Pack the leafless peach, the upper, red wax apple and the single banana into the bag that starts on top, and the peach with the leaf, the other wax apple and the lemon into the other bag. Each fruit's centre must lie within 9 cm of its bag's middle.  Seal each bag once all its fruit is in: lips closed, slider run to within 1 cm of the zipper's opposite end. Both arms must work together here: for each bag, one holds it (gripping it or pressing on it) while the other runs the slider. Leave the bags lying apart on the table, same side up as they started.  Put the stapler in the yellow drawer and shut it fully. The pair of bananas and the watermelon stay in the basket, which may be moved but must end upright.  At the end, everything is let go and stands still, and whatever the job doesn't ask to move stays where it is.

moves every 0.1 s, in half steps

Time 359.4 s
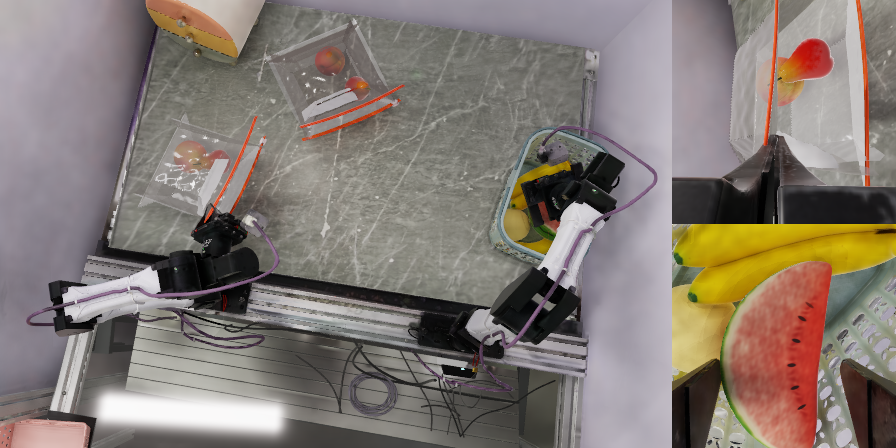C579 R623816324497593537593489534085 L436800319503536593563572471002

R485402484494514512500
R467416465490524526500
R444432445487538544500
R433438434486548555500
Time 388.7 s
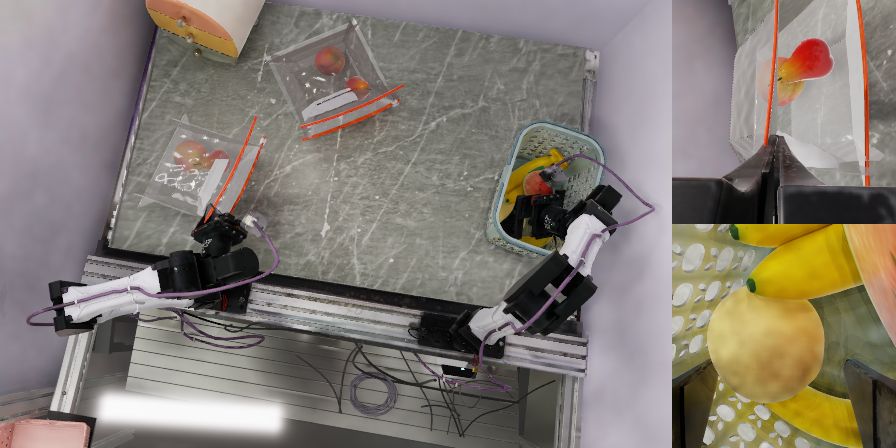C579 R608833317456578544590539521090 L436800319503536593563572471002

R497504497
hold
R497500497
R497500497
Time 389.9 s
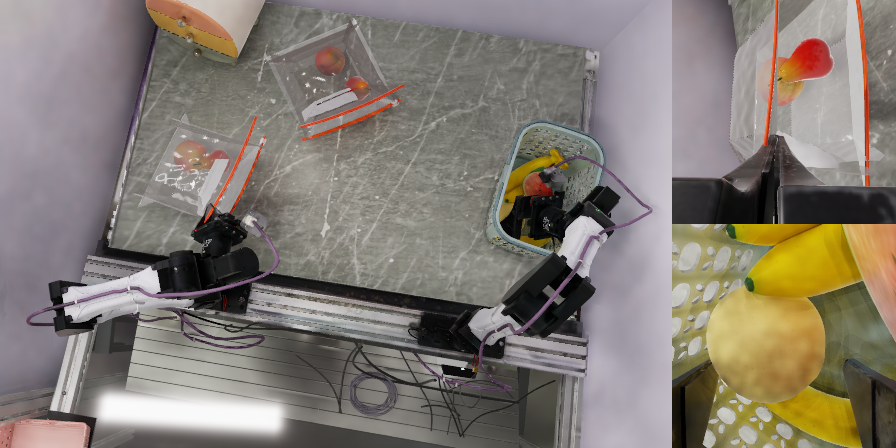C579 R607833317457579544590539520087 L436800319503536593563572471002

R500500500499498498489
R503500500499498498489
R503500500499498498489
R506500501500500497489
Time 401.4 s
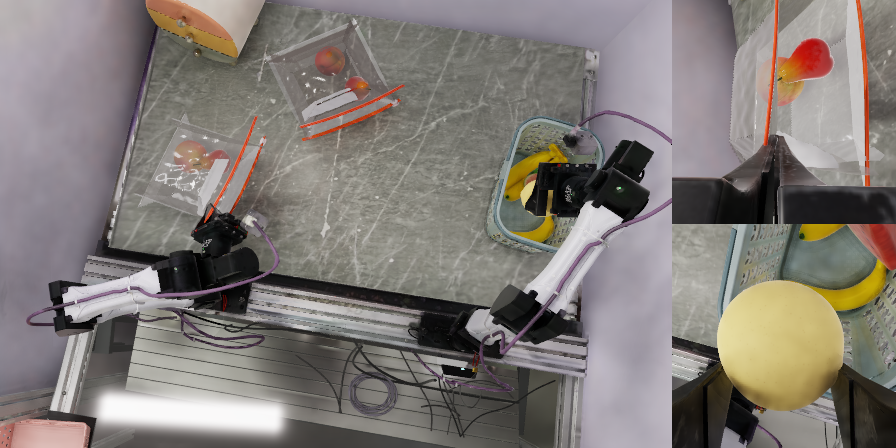C579 R607783316480591537598519505068 L436800319503536593563572471002

R501496502
hold
hold
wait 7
R445484509509488505500
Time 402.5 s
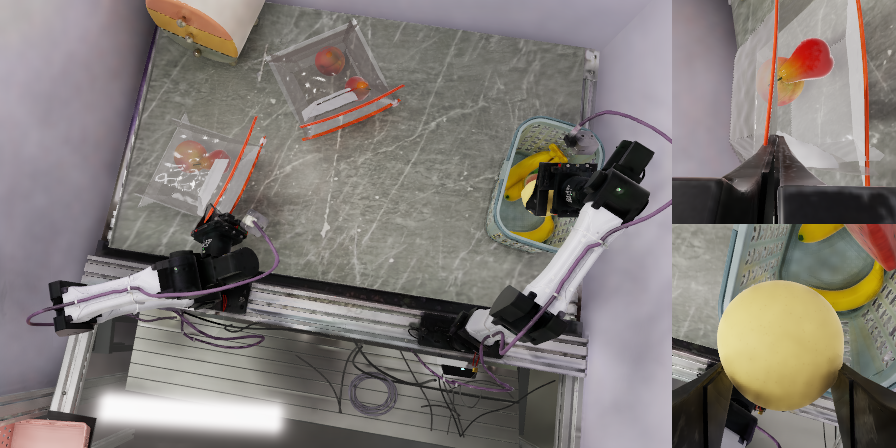C579 R607782317481591538598519505068 L436800319503536593563572471002

R391466515516476510500
R351466516520468515500
R339474515521468519500
R342494515519470523500
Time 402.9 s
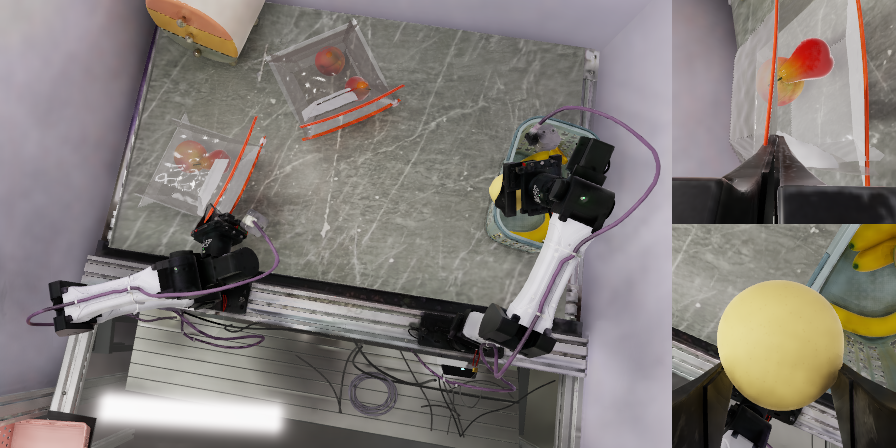C579 R587777318473586543595519524068 L436800319503536593563572471002

R344506524517470525500
R338508532520468525500
R333502536523468525500
R334498537525470524500
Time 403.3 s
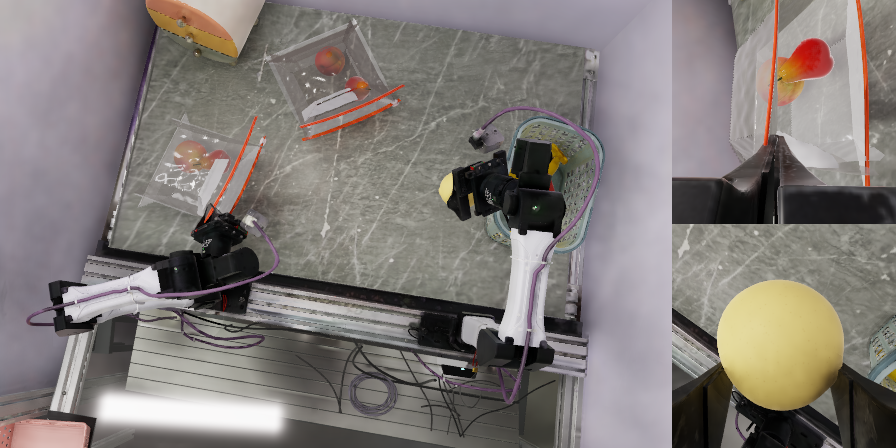C579 R562778319457580543587523544068 L436800319503536593563572471002

R333494539526470525500
R334494540526472525500
R332494541526470525500
R332496541527472524500
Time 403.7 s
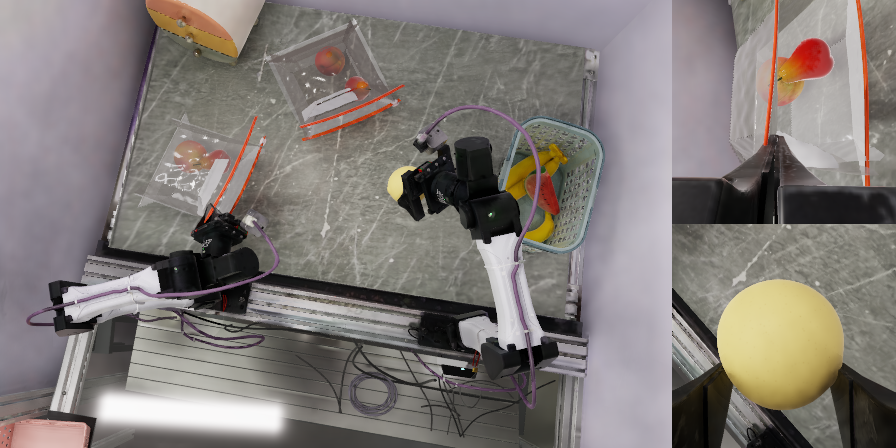C579 R536777322442570542574525562068 L436800319503536593563572471002

R334500543528472521500
R339520546525472521500
R343538551522474518500
R350560550521476516500
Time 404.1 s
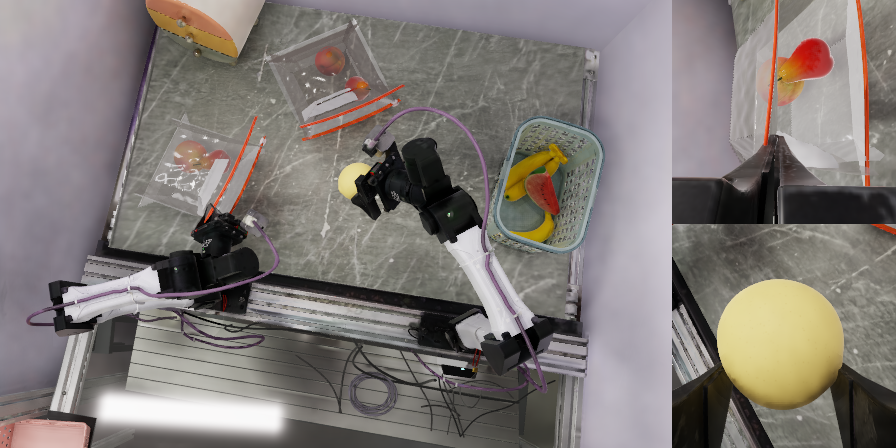C579 R512780324429560537560523577068 L436800319503536593563572471002

R350570547524476517500
R355582544527476517500
R356588542528476518500
R358592541528476518500
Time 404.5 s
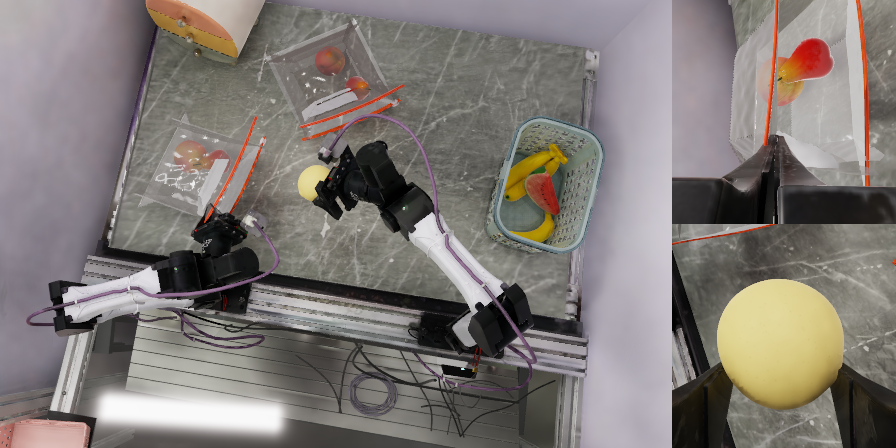C579 R491794327421553531547520586068 L436800319503536593563572471002

R357592540529474520500
R357592537531474522500
R359592533531472522500
R400560523525478518500
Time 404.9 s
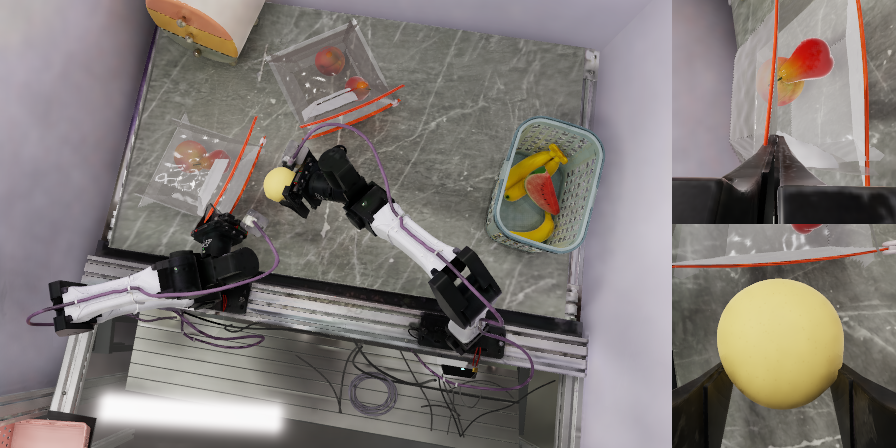C579 R472811331415547525536516592067 L436800319503536593563572471002

R437526515521484514500
R469486512519490513500
R477470513519492513500
R482478507513494510500
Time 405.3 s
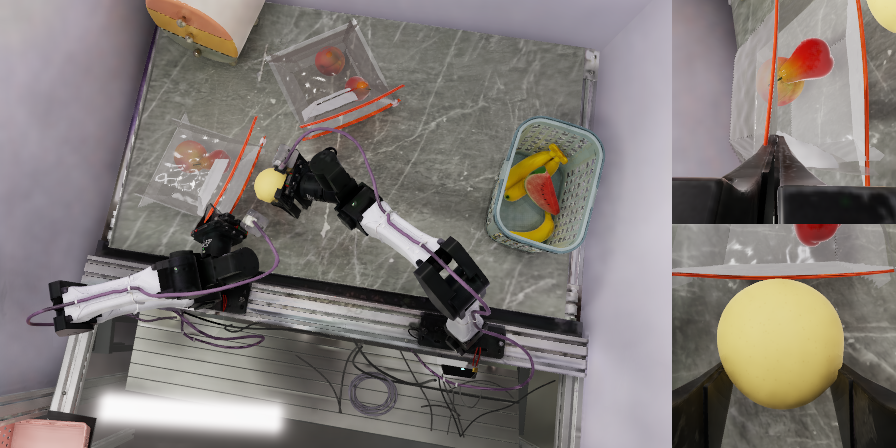C579 R468814332413543524533513594067 L436800319503536593563572471002

R485484504511494507500
R487490503508494506500
R491496502505496503500
R494500499
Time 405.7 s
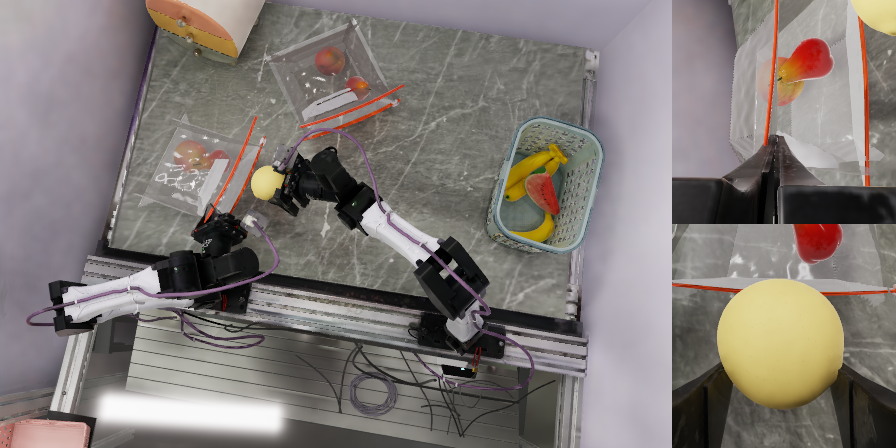C579 R466811333411539524530509595067 L436800319503536593563572471002

R497504500
R499508498
R499508498
R500508500
R500508500
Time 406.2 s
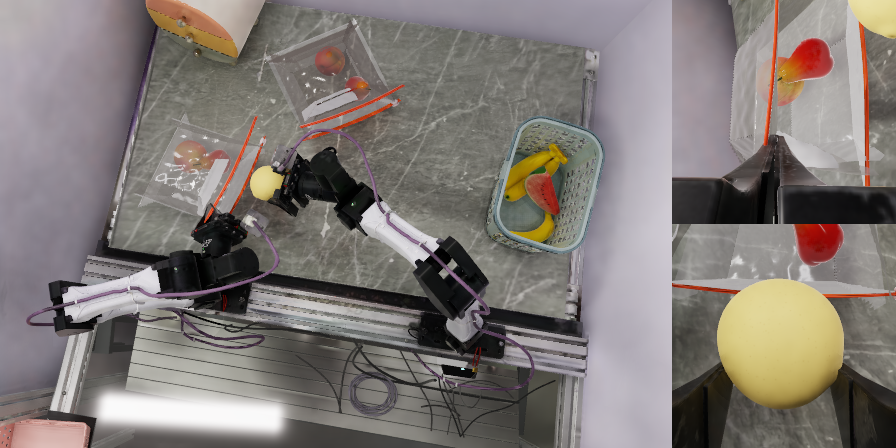C579 R466811332411539524530509595067 L436800319503536593563572471002

R501504502
hold
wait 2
R475504507
R449510513
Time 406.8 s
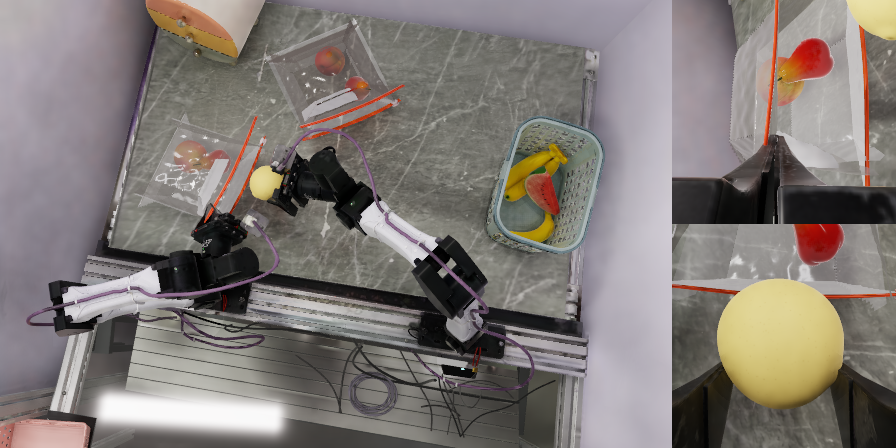C579 R464812333411539524529509595067 L436800319503536593563572471002

R427516518
R421524518499500498500
R431526520
R438526522
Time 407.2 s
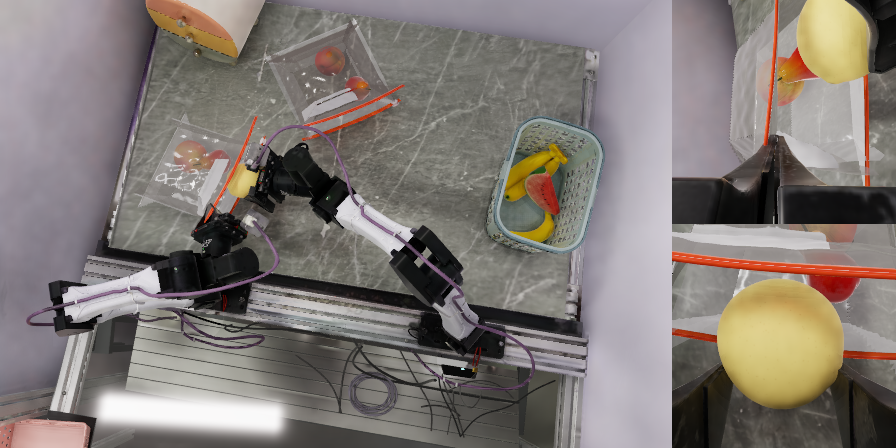C579 R451815335410538521525507596067 L436800319503536593563572471002

R450528520496506498500
R459532516496506498500
R466538512495506497500
R472538510495508497500
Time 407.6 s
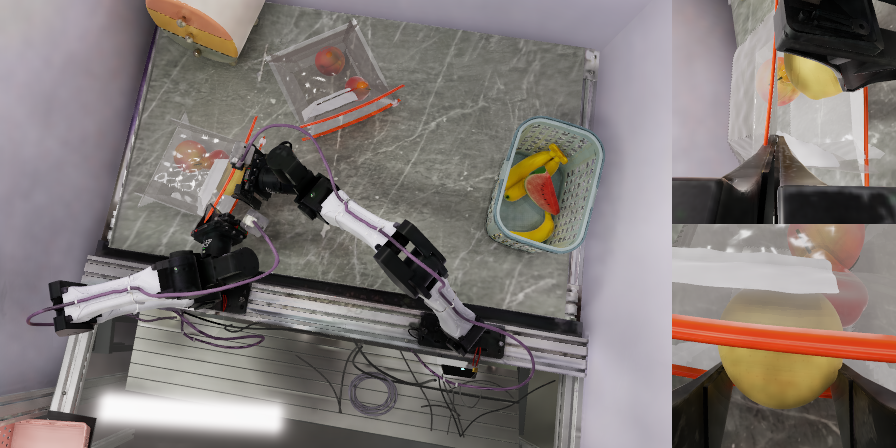C579 R443819337410538520525507597067 L436800319503536593563572471002

R482524510496508498500
R486520509496508498500
R486516509497506500500
R484518508497506500500
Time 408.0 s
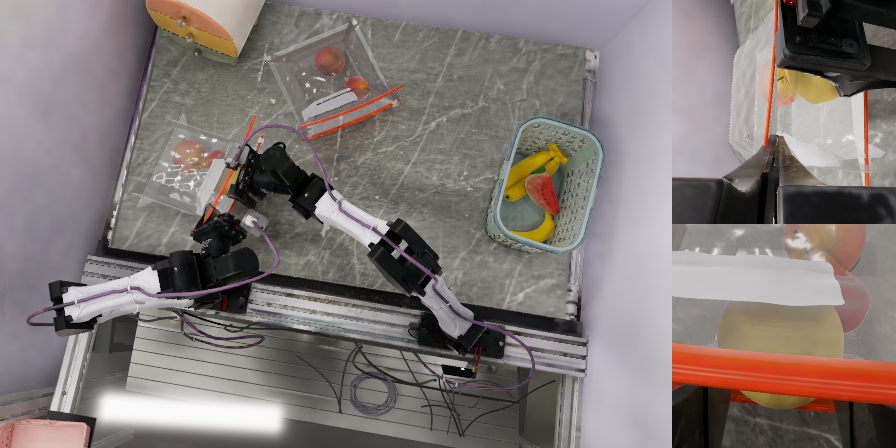C579 R441821338410538521526507596067 L435800319502535594562573471002

R488522507496506498500
R489522506494506499500 L504502499
R488524504494506499500 L504500499
R487524503494506499500 L504500499
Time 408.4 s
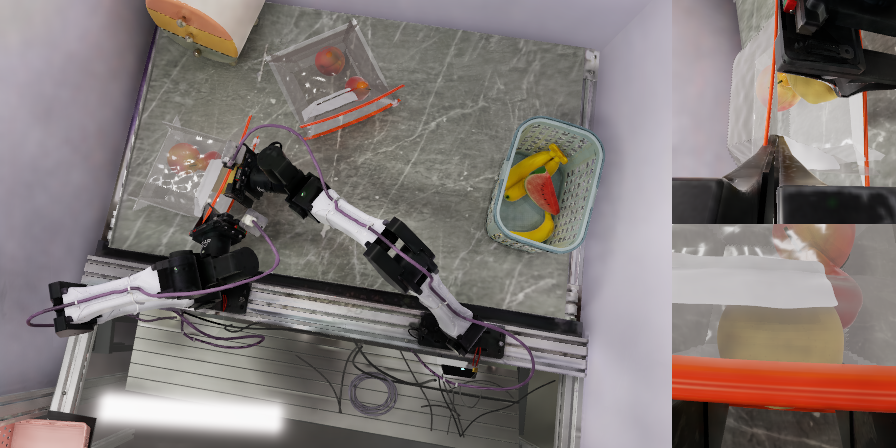C579 R439823339410538522526507596067 L435800319501535594562573472002

R485526504496506498500 L504500499
R490522503496504498500 L506500501
R493520501496504498500 L506500501
R499516498 L506500501
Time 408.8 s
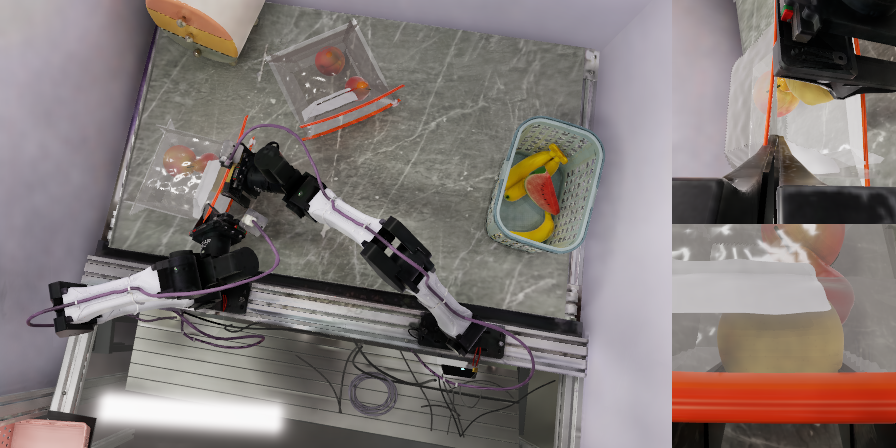C579 R437824340410538522527507596067 L435800319501535594562573472002

R499516498496504498500 L504500499
R499516498 L504500499
R499516498 L504500499
R500516497 L504500499
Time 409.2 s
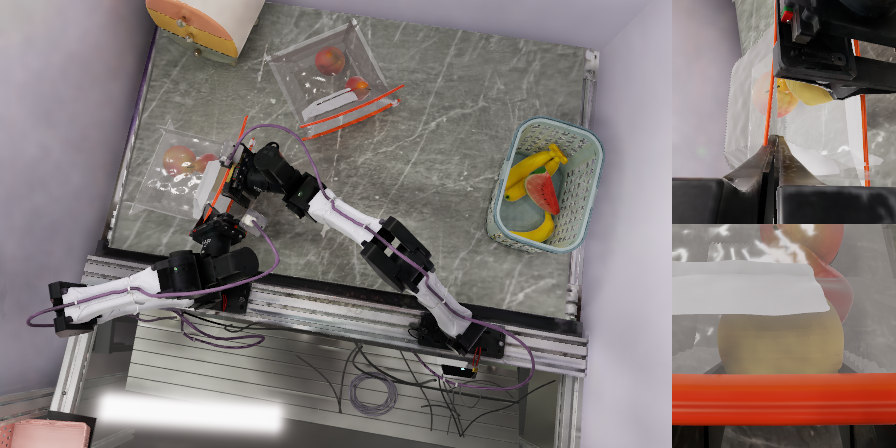C579 R437824340410538522527508596067 L435800319501535594562573472002

R500514497
R500512497
R502512499
R502512499
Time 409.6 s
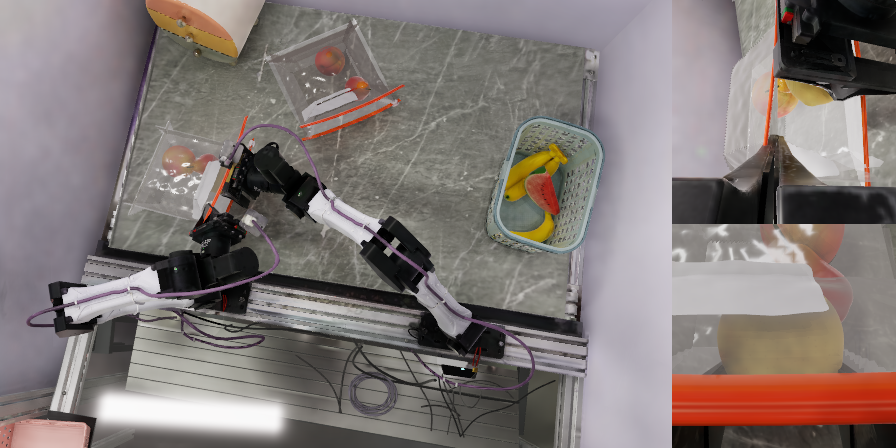C579 R437824340410538522527508596067 L435800319501536593562573471002

R502510499
R503510500 L504500499
R503510500 L506500501
R503510500 L506500501
R503510500 L506500501
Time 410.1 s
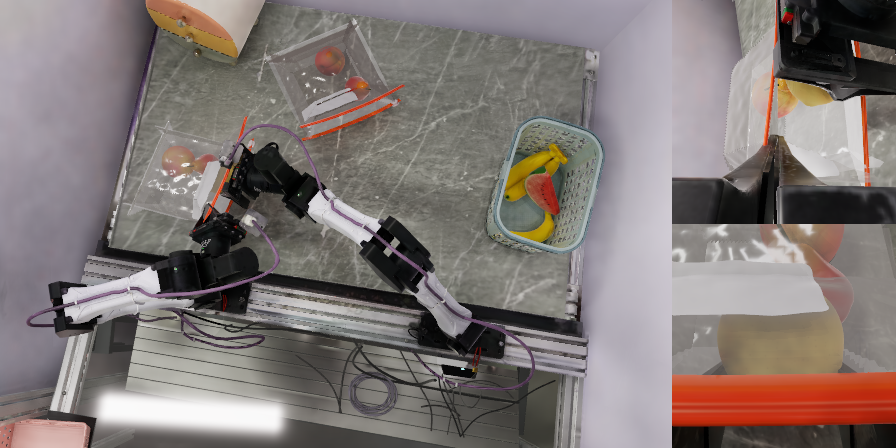C579 R437824339410538522527509596067 L435800319501536593562573471002

R503508500 L503500500
R503508500 L503498500
R503508500
R503508500
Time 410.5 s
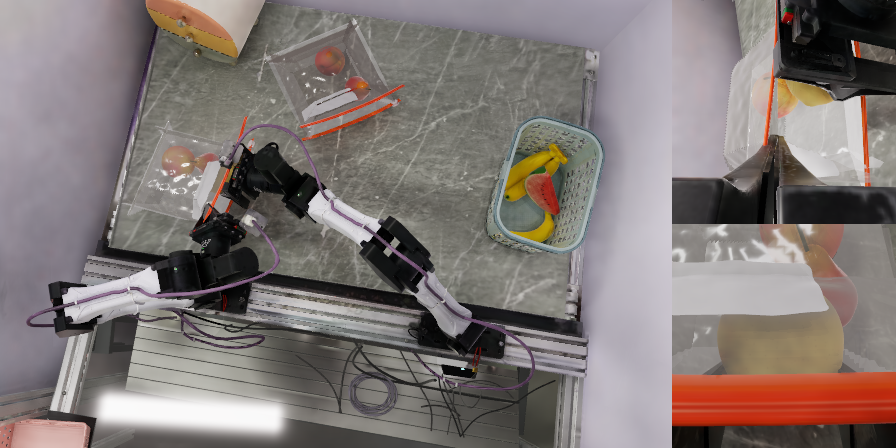C579 R437824339410538522527509596067 L435800319501536593562573471002

R503508500
R497510503
R493512504
R493512504
R494512502499502496522 L504498502
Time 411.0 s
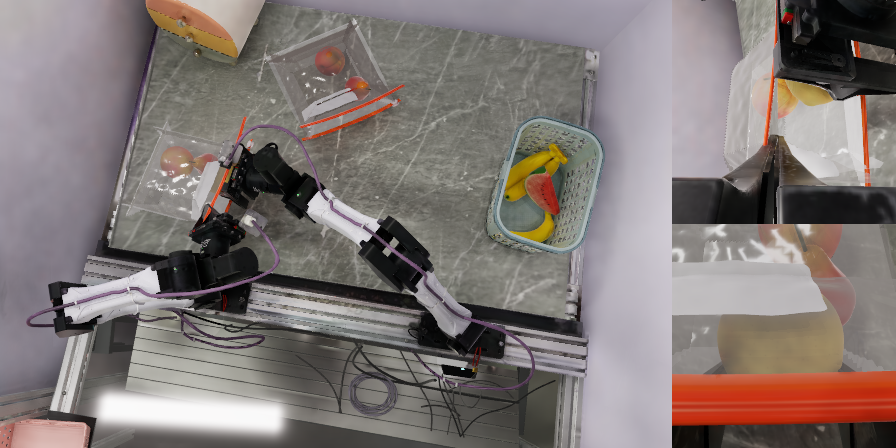C579 R436825340410537523528509596069 L434800319501536593561574471002

R497512503499502496522 L506498501
R498510501499500496518 L507498502501500494499
R491508486499494496500 L507498502501500494499
R491508486499494496500 L510496502502500493499
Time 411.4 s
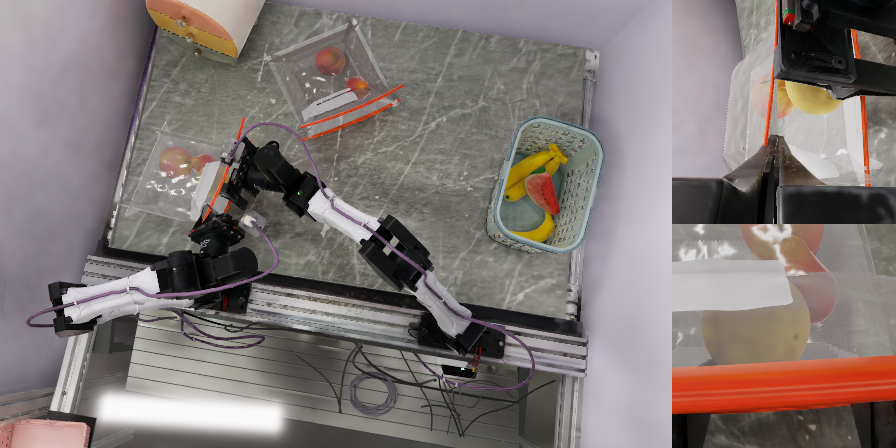C579 R437825342411537525530509595088 L434800319501536593561574471002

R491508486499494496500 L508496504502500493499
R491508486499494496500 L510496502
R491508486499494496500 L510498502
R493508485499494496500 L510498502
R493508485499494496500 L510498502
R493508485499494496500 L510498502
R493508485499494496500 L510498502
R493508485499494496500 L510498502
R493508485499494496500 L510498502
R493508485499494496500 L510498502
R493508485499494496500 L510498502
R493508485499494496500 L510498502
R493508485499494496500 L510498502
R493508485499494496500 L510498502
R493508485499494496500 L510498502
R493508485499494496500 L510498502
R493508485499494496500 L510498502
R493508485499494496500 L510498502
R493508485499494496500 L510498502
R502500483499494496500 L510498502
R512494480499494496500 L510498502
R521486478499494496500 L510498502
R529480476499494496500 L510498502
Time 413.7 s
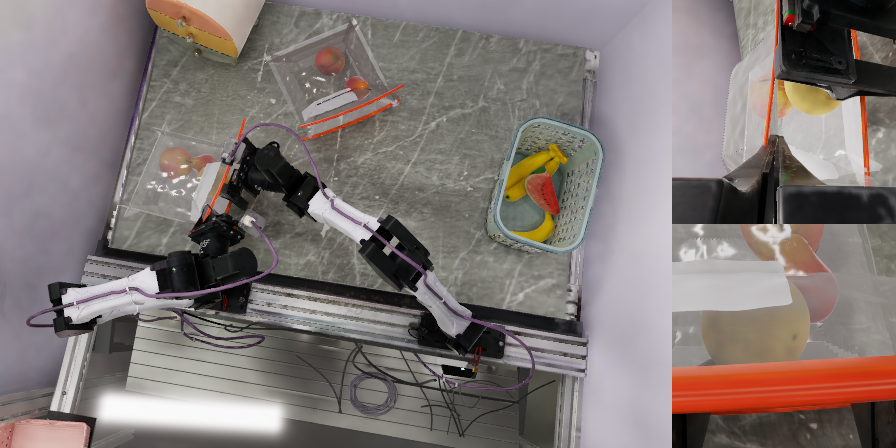C579 R438826341411538525531509595088 L435800319502537593562573470002

R541462474499494496500 L508496504
R547444475500494497500 L504494505505498496499
R557430474502492499500 L498492504506496501499
R565420475503490500500 L490494503505494506499
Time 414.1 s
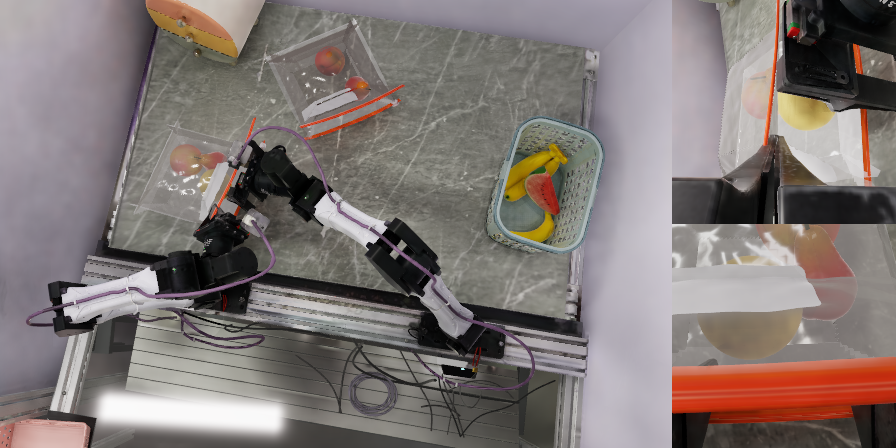C579 R443825338413541526533510594088 L439800319508536593567567468002

R582416474504490502500 L477498501503494513499
R599412476504490505500 L467502501502492519499
R615412476505490506500 L467502501501492520499
R623416480505490506500 L469502500501494520499
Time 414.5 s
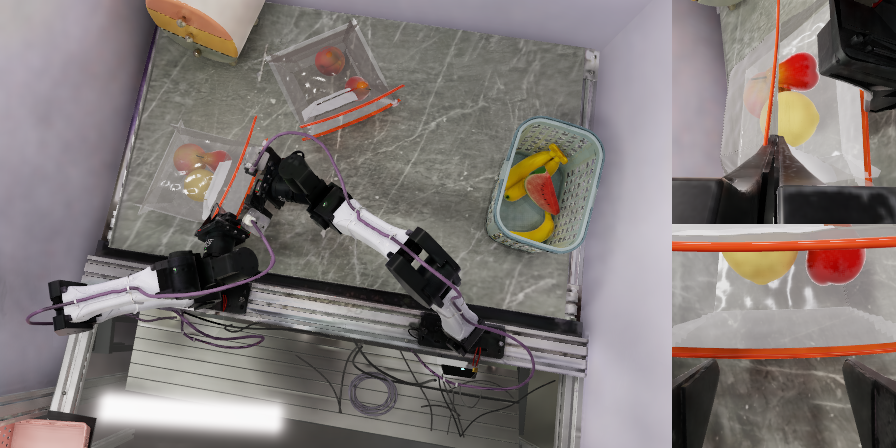C579 R455819333413543525533511594089 L439799319507535594568567470002

R641416486500508500500 L473504499501496520499
R652410487496524495500 L479508496497498518499
R663402488492538491494 L485508497496500514499
R673402493490548488494 L492508496495502509499
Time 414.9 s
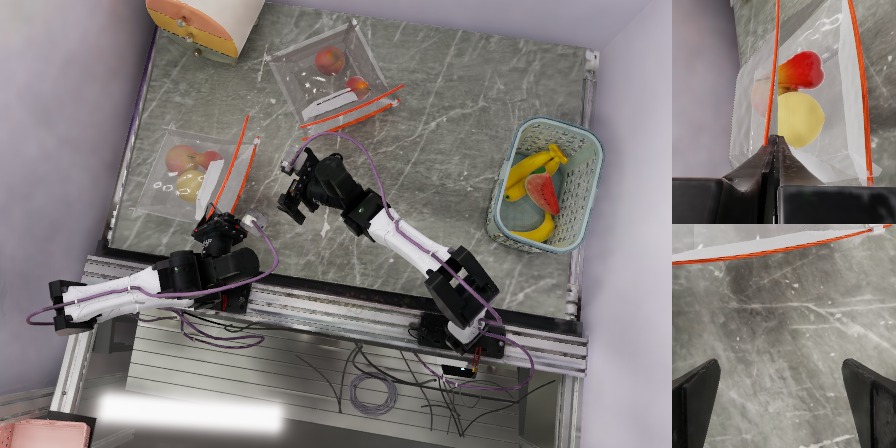C579 R476810331420548535545511589085 L436799319502534594564572472002

R677416495484554487492 L496504498
R686436490478558482500 L502504499
R692452488475560479494 L504502499
R692458482471560477500 L506502498
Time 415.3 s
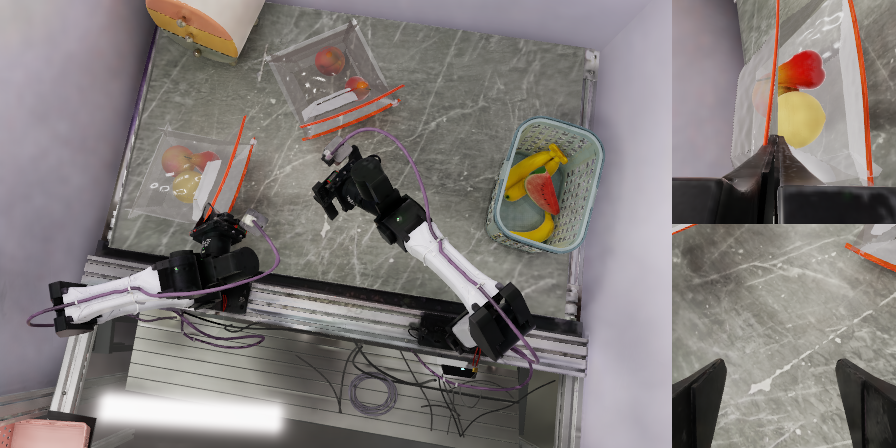C579 R500799331436557552569511572078 L435800319501535594562573472002

R692460475471560477494 L506502498
R690456474472560479500 L506502498
R689444475476560481494 L504500499
R686434475480560482500 L504500499
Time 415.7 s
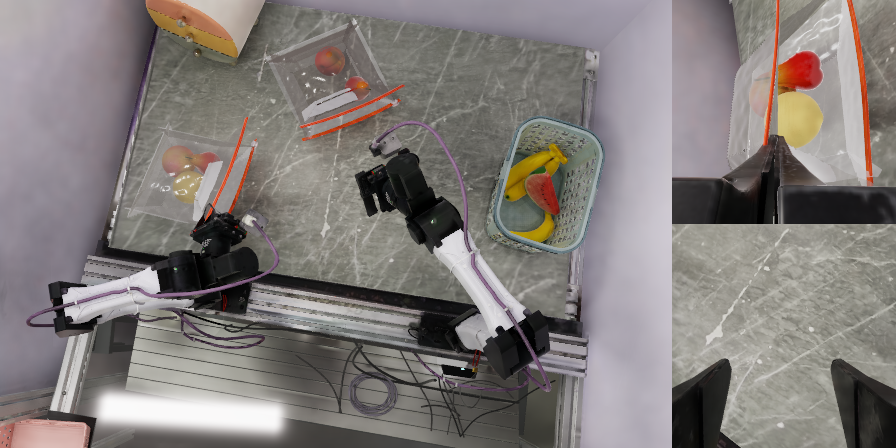C579 R526796330462571560589509546071 L435800319502536593562572471002

R686438472480560482495
R684448466479560481500
R686460462478560482494
R685466458478560482500
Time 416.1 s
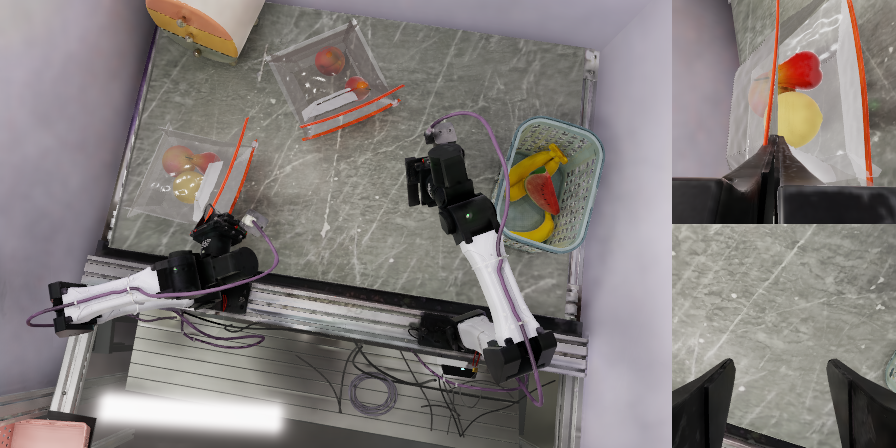C579 R553791330490580560599501515065 L436800319502536593562572470002

R684468456479560481494
R679468457479560481500
R675470458479558481494
R675478461478558479500
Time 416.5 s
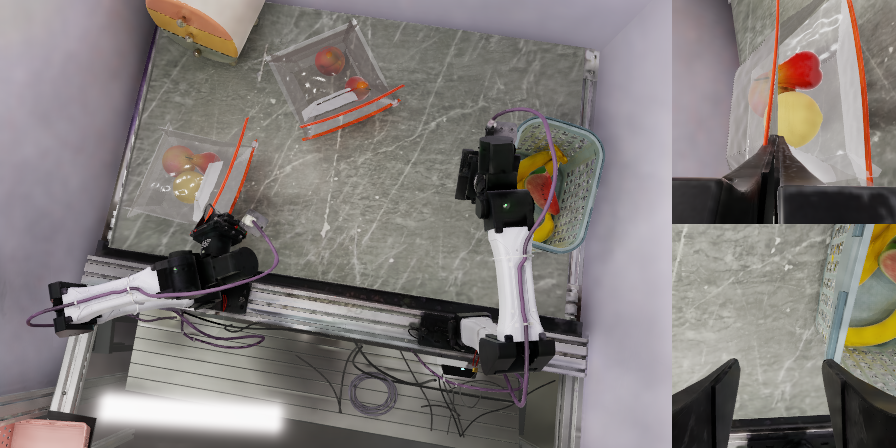C579 R580788327517585550598490482059 L436800319502536593562572470002

R673480459478558479494
R672478458478556479500
R672472458479556478494
R672470458479556478500
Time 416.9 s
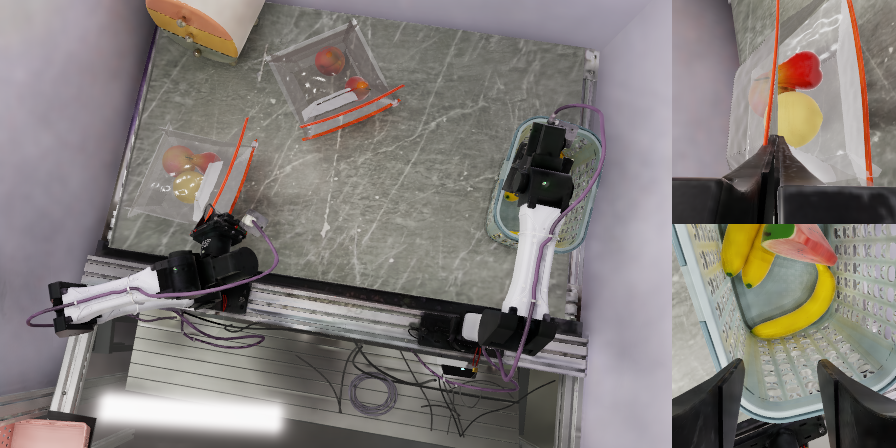C579 R607788325540586531586477454052 L436800319502536593562572470002

R619472462485538484500
R565476465490520490500
R520478468496506495500
R503474475
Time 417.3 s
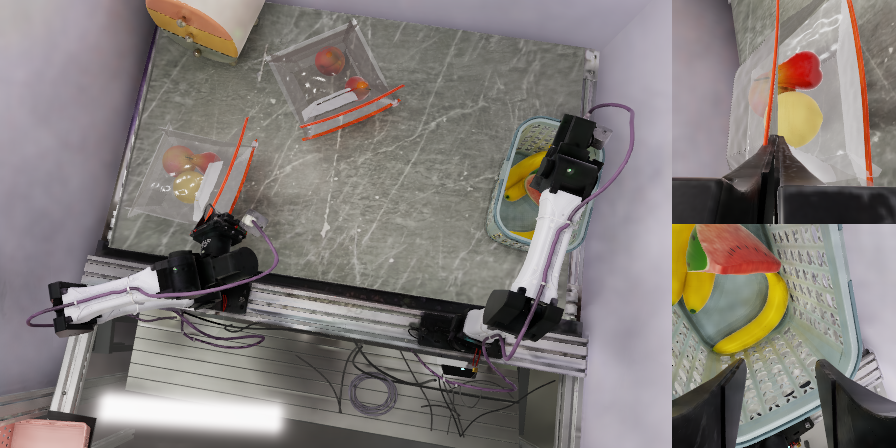C579 R618788323548585520577469445051 L436800319502536593563572470002

R502474477
R501474479
R500476482
R503476485
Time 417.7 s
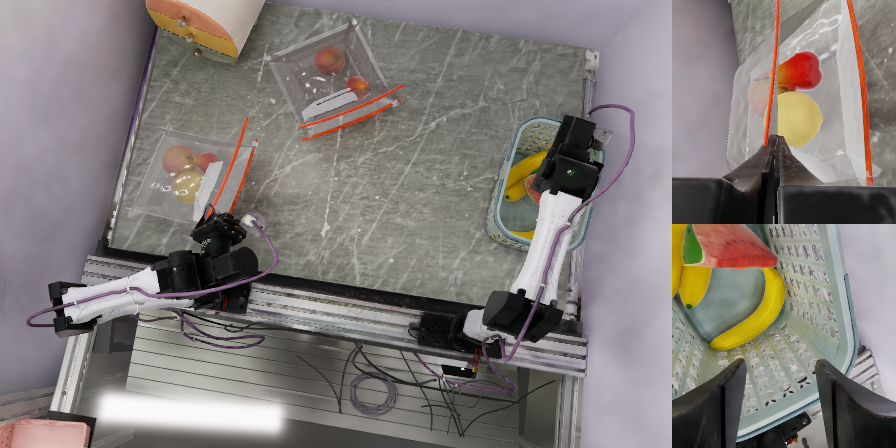C579 R618787322548585520578469445051 L436800319502536593563572470002

R501480489
R501490494
hold
R498508504
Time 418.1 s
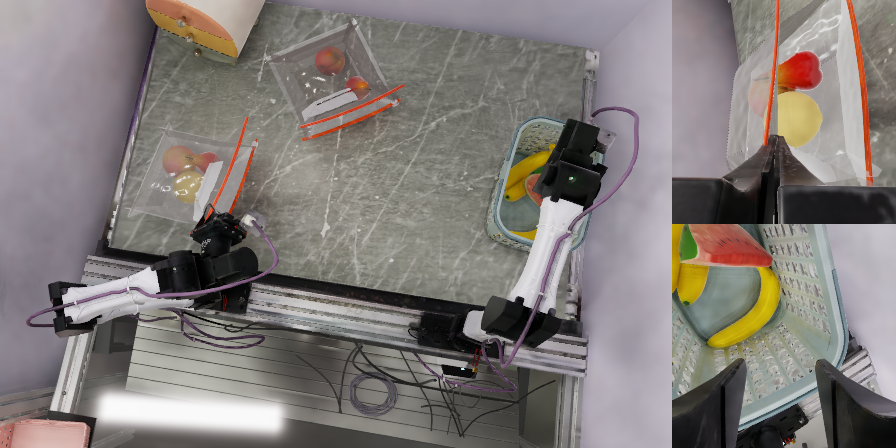C579 R618784320549584522577469445051 L436800319502536593563572470002

R498508504
R498508504
R498508504
R498506504
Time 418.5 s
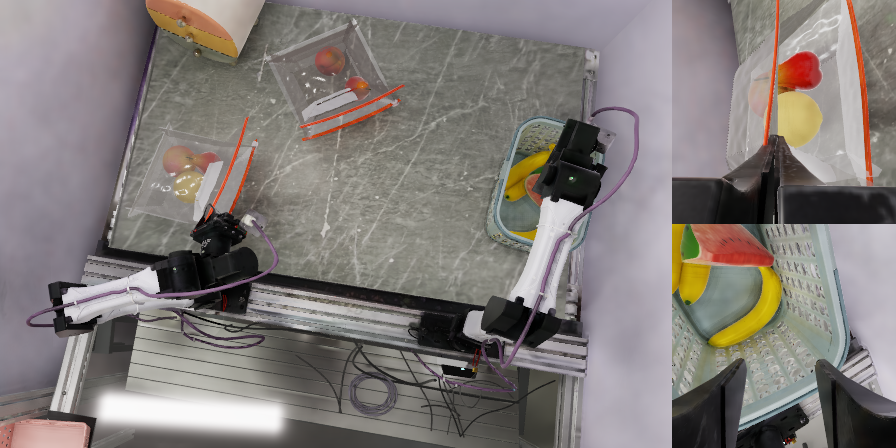C579 R618784320549585522578470445051 L436800319502536593563572470002

R500506503
R500506503
R500506503
R501506502
R501506502 L503512497503498503498
R501506502 L507522496505498509499
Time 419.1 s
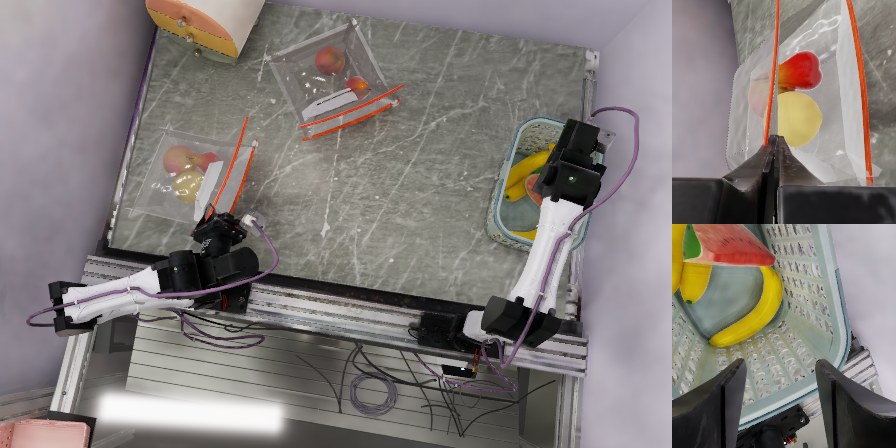C579 R618784320548585522578470445051 L436800319503536593564571471002

R500506503 L509534495506498513499
R501506502 L503544495507498518499
R501504502 L495552494508496519499
L491552492508496519499
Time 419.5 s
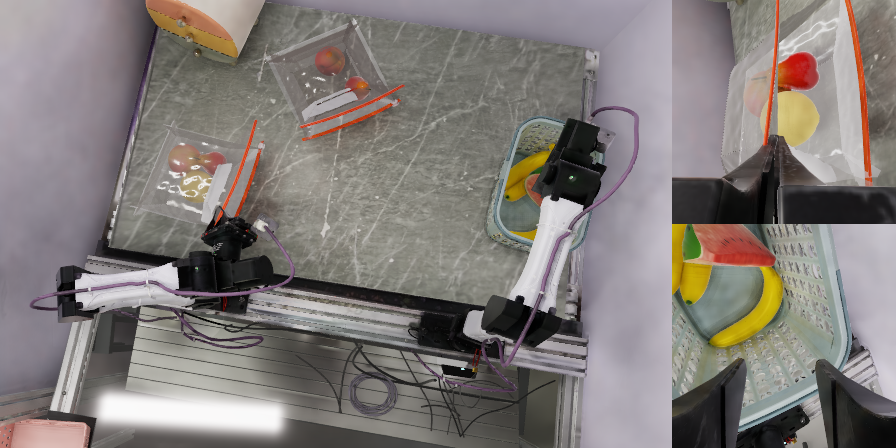C579 R618784321548585522578470445051 L440804318502533594560575472002

L491552492508494522499
L489550493508494522499
L485540494505496516499
L479532494500498510499
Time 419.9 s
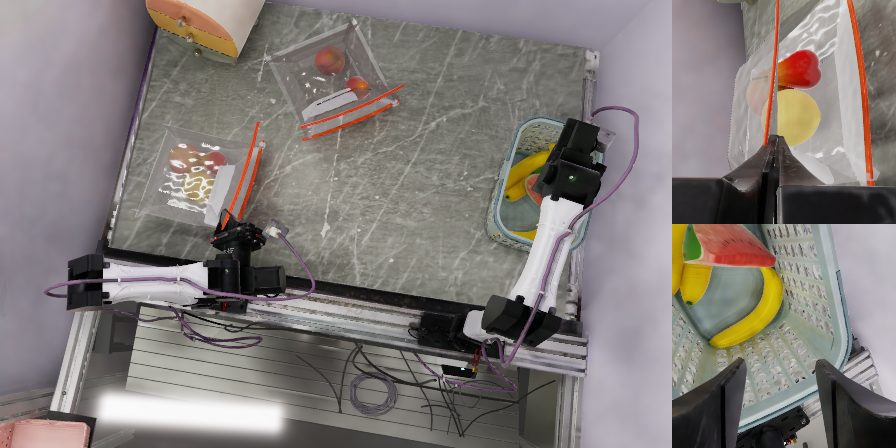C579 R618784321548585522578470445051 L442808318497528596554581478002

L475526495497498505539
L475524495495498507539
L476524496495500509531
L478522495494500512500
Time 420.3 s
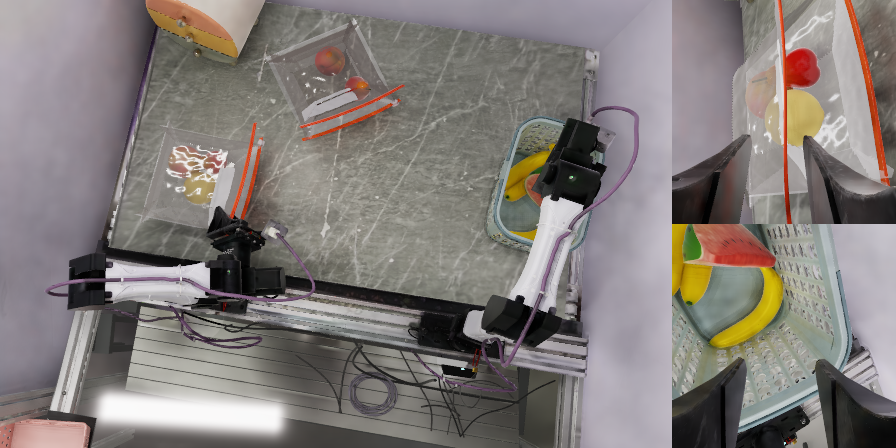C579 R618784321548585522578470445051 L441810318497528596556580479040

L481518495495500509500
L487510497496500508500
L493506498
L497504500
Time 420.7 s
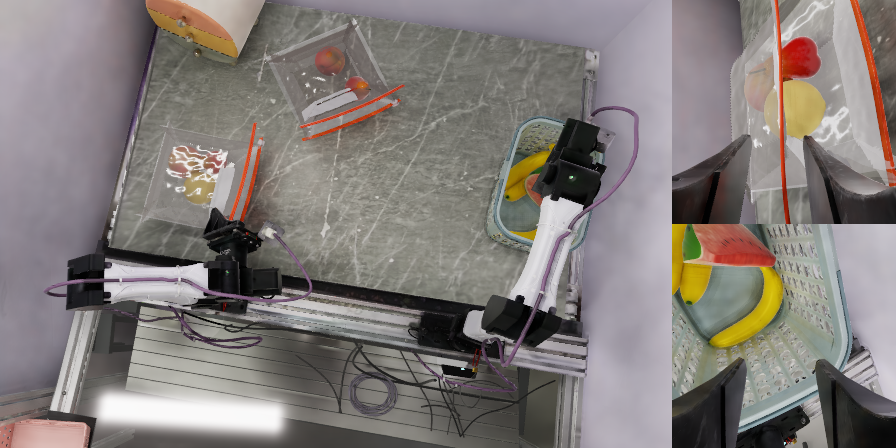C579 R618785321548585522578470445051 L439811317496529596554581478040

hold
R507522489495504497500 L512488483
R512542480491508495500 L523474465
R517558470486514493500 L536462452489504499500
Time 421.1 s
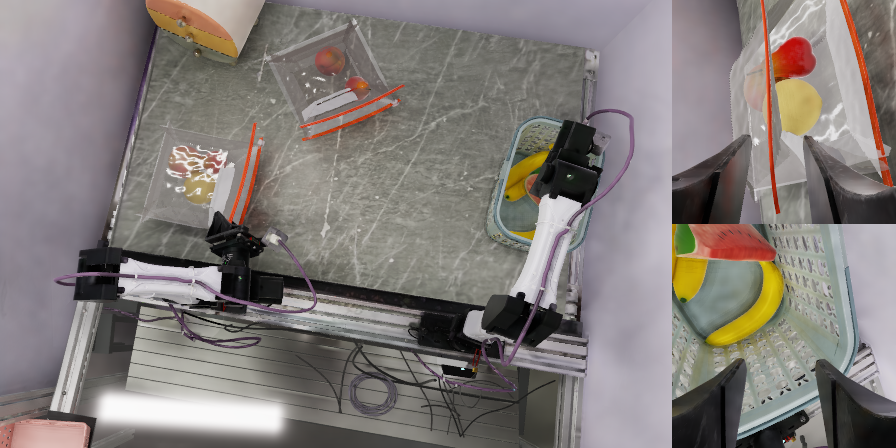C579 R618791319547587517578468446051 L442811314498530595547584475040

R523552465487516487500 L535452451480500491500
R529542469492518484500 L533428493479502484500
R530540468495520481500 L542406533486508489500
R530540470495520481500 L561396572493518501505
